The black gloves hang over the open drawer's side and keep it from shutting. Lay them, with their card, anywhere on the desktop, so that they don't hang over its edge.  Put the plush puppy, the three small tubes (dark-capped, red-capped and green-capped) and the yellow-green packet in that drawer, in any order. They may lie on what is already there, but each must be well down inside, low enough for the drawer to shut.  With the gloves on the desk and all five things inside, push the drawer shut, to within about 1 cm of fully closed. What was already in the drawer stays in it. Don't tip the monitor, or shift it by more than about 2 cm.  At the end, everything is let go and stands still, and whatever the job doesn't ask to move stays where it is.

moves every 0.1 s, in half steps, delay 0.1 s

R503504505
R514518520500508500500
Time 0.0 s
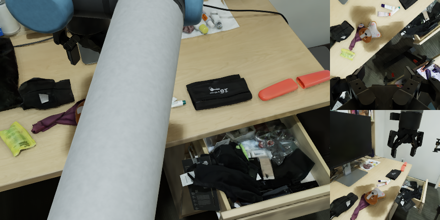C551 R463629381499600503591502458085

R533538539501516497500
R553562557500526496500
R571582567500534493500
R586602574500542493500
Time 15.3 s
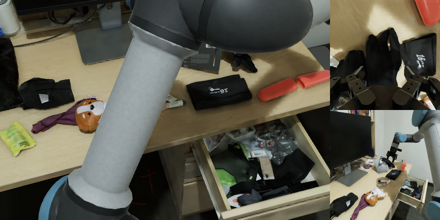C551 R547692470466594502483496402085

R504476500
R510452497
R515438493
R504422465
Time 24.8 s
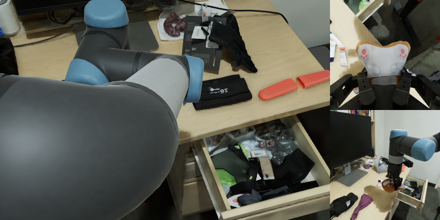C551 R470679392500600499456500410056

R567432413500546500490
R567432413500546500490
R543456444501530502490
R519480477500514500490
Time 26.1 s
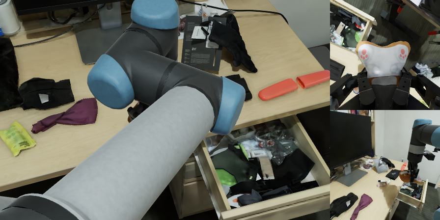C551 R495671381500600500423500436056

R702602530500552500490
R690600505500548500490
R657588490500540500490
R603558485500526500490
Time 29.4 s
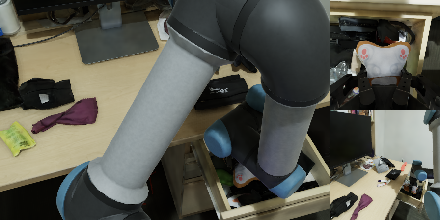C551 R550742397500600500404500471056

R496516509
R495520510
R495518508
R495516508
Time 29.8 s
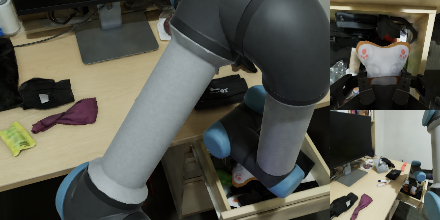C551 R550744399500600500404500471056

R497514507
R495512508
R497512507
R497510507
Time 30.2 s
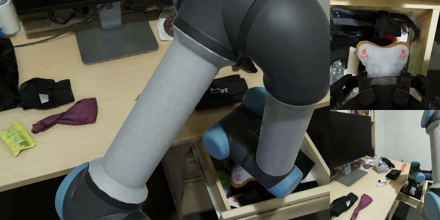C551 R549747400500600500404500471056

R496510505
R496508505
R496508505
R496508505
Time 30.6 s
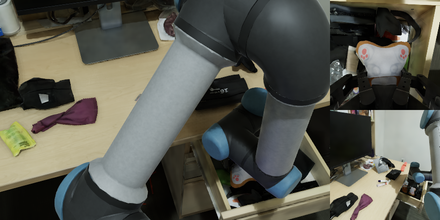C551 R549748400500600500404500471056

R496508505
R498508504
R498506504
R496506505
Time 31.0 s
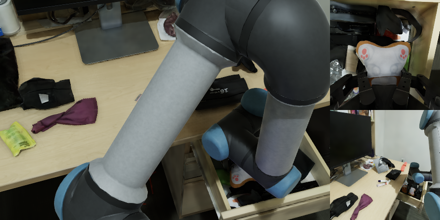C551 R549749401500600500404500471056

R496508505
R498508504
R497508502
R498506504
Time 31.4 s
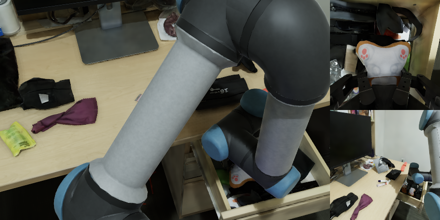C551 R549750401500600500404500471056

R496508505
R498506504
R497504502
hold
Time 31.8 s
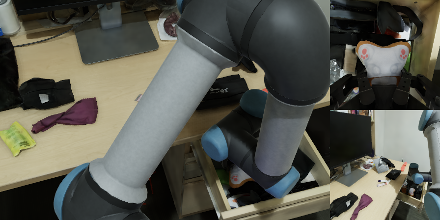C551 R549751402500600500404500471056

hold
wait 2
R498500501500500500529
R498500501500500500529
R500500500500500500529
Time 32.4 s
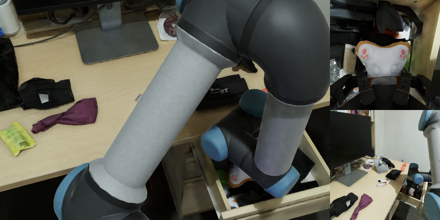C551 R548751402500600500404500470059

R500500500500500500522
R501488497500500500510
R501476495
R501452490
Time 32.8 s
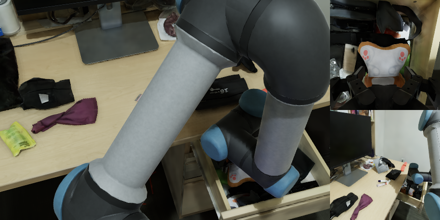C551 R548750402500600500404500470085

R499438487
R470422478
R443420471
R418420468
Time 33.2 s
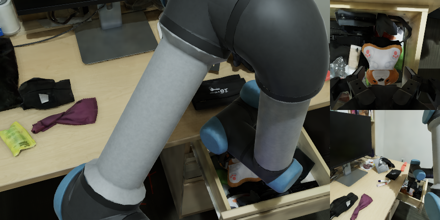C551 R547741400500600500405500470085

R413426468
R409428468
R408430467
R408430467
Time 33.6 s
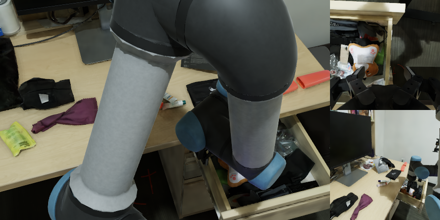C551 R530726393500600500404500470085

R408430467
R408430467
R408430467
R406432472
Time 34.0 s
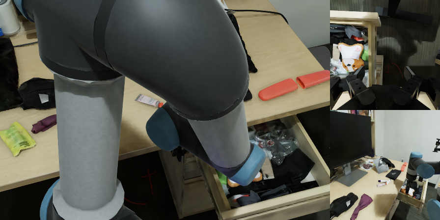C551 R513713388500600500404500470085

R405432478
R402434489
R401434494
R402436503
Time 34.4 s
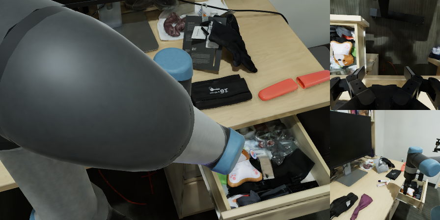C551 R496701385500600500404500470085

R402434508
R437458508
R473480502
hold
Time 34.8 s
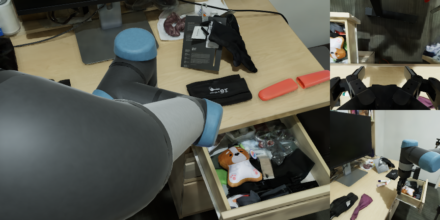C551 R481691386500600500404500470085

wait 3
R491500505498498501500
R467502520498492501500
R430506542500484500500
R388510558500478500500
R349516563500474500500
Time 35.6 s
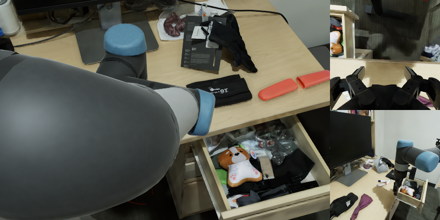C551 R473692390500600500407500464085

R315526557500470500500
R289536541500468500500
R276544520500468500500
R280548495500470500500
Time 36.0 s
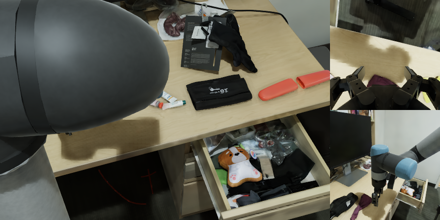C551 R440697399500600499415500448085

R302548477501472502500
R342542469501478502500
R398528475500486500500
R452514487
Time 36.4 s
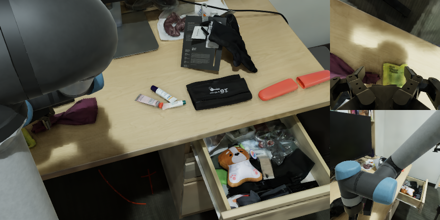C551 R407705396500600500424500435085

R486504497
hold
hold
hold
R499502498500502500489
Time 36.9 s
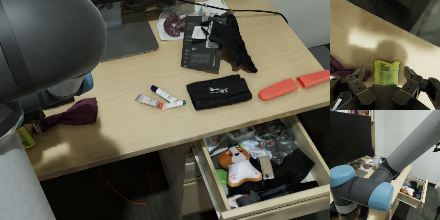C551 R403706395500600500425500434085

R499504498500502500489
R501504497500502500490
R500506496
R501506495
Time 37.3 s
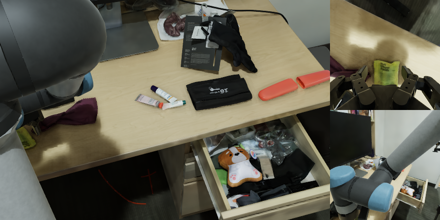C551 R403706395500600500425500434074

R501506495
R501504495
R501506495
R500506493
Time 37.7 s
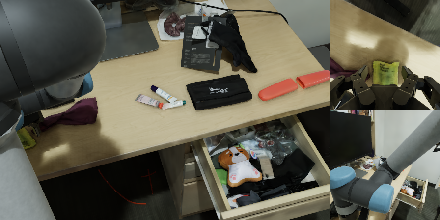C551 R403707394500600500425500434074

R502508492500502500500
R500506493
R501506495
R501506495
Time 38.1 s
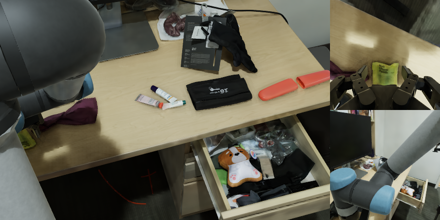C551 R403708394500600500424500435074

R502506496
R502508496
R501508497
R501508497
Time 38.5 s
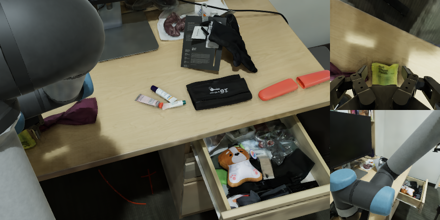C551 R403708393500600500424500435074

R502508496
R502506496
R502506496
R502506499
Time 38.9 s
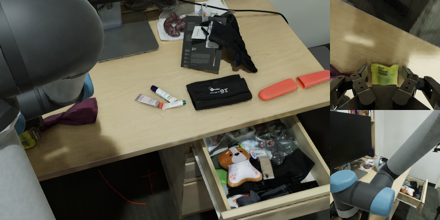C551 R403709393500600500424500435074

R502508499
R501508497
R502508499
R502508499
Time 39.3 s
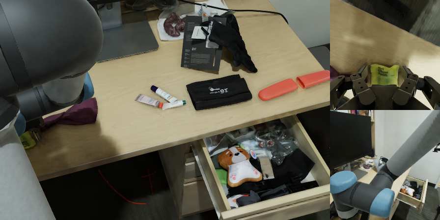C551 R403710393500600500424500435074

R503506498
R502506496
R502506496
R503508498
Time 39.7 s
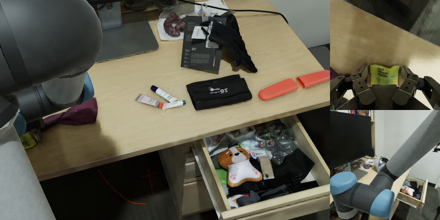C551 R403711393500600500424500435074

R503508498
R503508498
R503506498
R503506498
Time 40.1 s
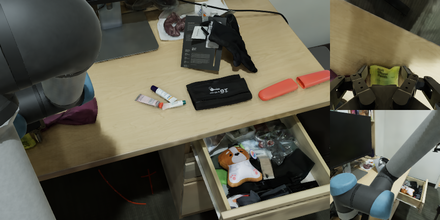C551 R403712393500600500424500435074

R503506498
R500500500
hold
hold
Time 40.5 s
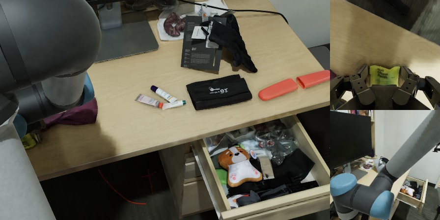C551 R403712393500600500424500435074

hold
R502494499
R502486499
R502488499
R500492500
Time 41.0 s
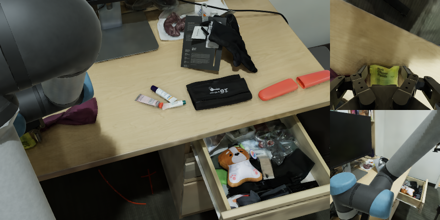C551 R403711393500600500424500435074

hold
hold
R501498502501500502470
R501496502501500502470
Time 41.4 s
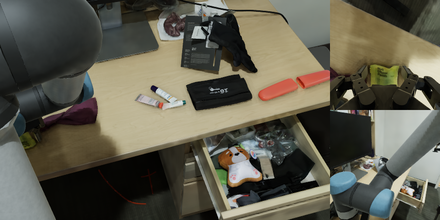C551 R403711393500600500424500435074

R501498502500500500471
R500498500500500500486
R500486500500500500486
R500474500500500500486
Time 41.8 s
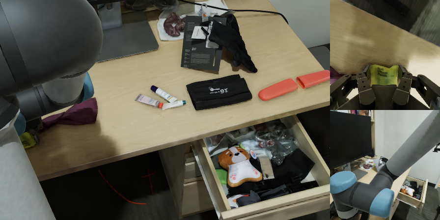C551 R403710393500600500424500435058

R514454496
R528442492500504500490
R564432482499510498490
R590432474496516498490
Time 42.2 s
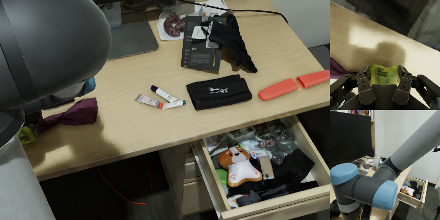C551 R406702392500600500423500436058

R607432468493518497490
R607432468493518497490
R607432468493518497490
R607432468495518496490
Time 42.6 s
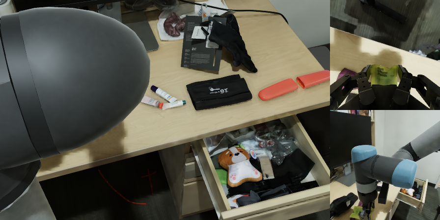C551 R424690387502600496417499445058

R607432468496516498490
R607432468495516496490
R607434468493516497490
R607434468493518497490
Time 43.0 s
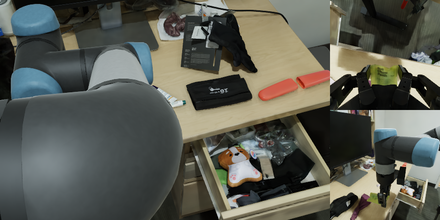C551 R443677381503600493411500454058

R607434468495518499490
R606432467496518498490
R605432469495518496490
R605432469495518496490
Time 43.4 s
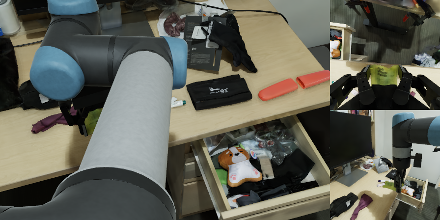C551 R462665375504599489407499464058

R569456482496512498490
R530480491
hold
hold
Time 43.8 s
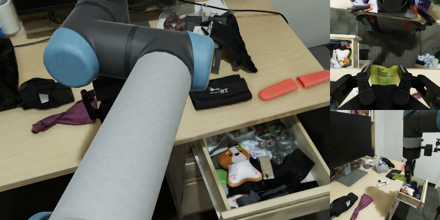C551 R473658372504599487405500470058

R512502512
R544512541
R595528581
R651548608
R702570614
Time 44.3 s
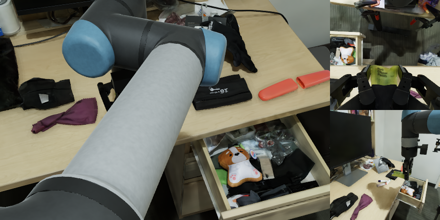C551 R484661381504599487405500470058

R745590600
R772608572
R781620532
R765626495
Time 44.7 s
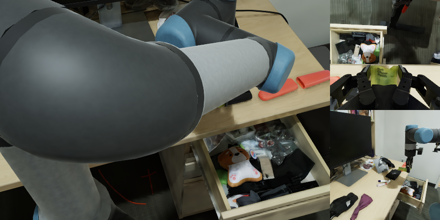C551 R528678398504599487405500470057

R732618466
R679598456
R611564464
R549530480
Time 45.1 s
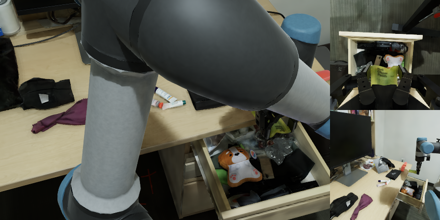C551 R566697393504599487405500470057

R513508495
hold
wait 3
R507514503
R524548516
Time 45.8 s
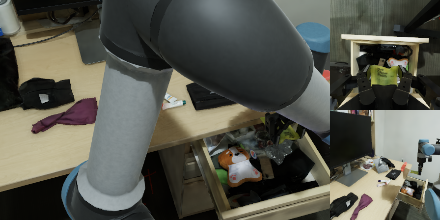C551 R570700392504599487405500470057

R542596531
R554642540
R554674540
R544690534
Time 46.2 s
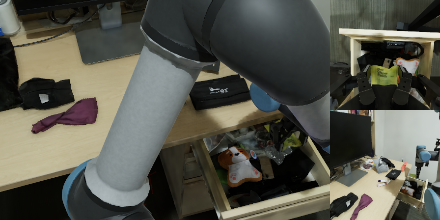C551 R578718397504599487405500470057

R529686525
R515658514
R504606507
R499548503
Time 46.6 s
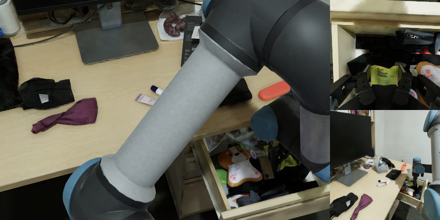C551 R583749401504599487404500470057

R498512501
hold
hold
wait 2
R498500501498500501528
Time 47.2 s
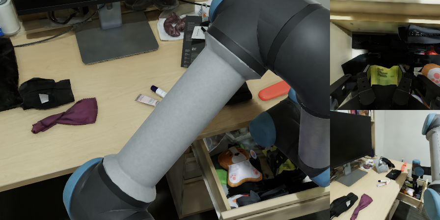C551 R583753401504599487405500470057

R498500501498500501528
R498500501500500500528
R500500500500500500518
R500488500500500500505
